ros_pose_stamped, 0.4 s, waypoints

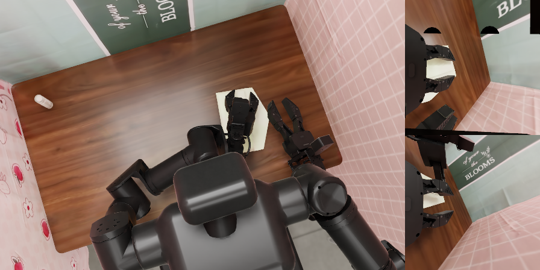R 269 -303 89, 98 7 -19, -2 -90 -43, 51. L 340 -210 37, 68 -33 -65, -44 -90 -1, 50. Camera 71 20 1353, 14 -5 -99, -31 -95 0
right_pose: {position: {x: 0.2690, y: -0.3035, z: 0.0891}, orientation: {x: -0.756, y: 0.146, z: -0.616, w: 0.165}}
right_gripper: {position: 0.0510}
left_pose: {position: {x: 0.3399, y: -0.2100, z: 0.0375}, orientation: {x: 0.885, y: -0.207, z: 0.406, w: 0.092}}
left_gripper: {position: 0.0501}

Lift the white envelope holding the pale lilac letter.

right_pose: {position: {x: 0.2786, y: -0.3091, z: 0.1128}, orientation: {x: -0.712, y: 0.191, z: -0.652, w: 0.177}}
right_gripper: {position: 0.0503}
left_pose: {position: {x: 0.3253, y: -0.1789, z: 0.0384}, orientation: {x: 0.894, y: -0.082, z: 0.436, w: 0.060}}
left_gripper: {position: 0.1003}
